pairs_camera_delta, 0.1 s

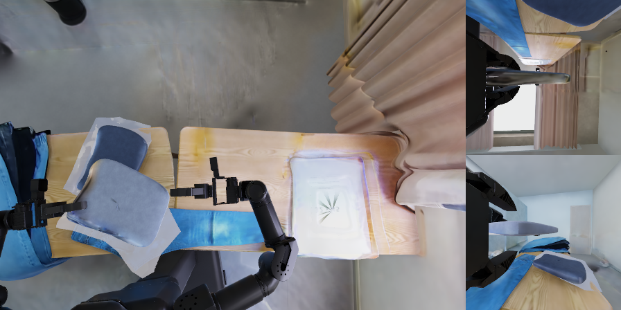R -234 139 908, -100 4 1, 1 11 99, 94. L -532 182 893, 99 -16 2, 0 -12 -99, 37. Camera 1196, 0 -12 -99

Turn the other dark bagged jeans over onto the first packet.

R: position x=-24 y=+3 z=-1 rotation rx=+0.0 ry=-0.9 rz=-3.1 grip=+1 | L: position x=+0 y=+0 z=+0 grip=-37
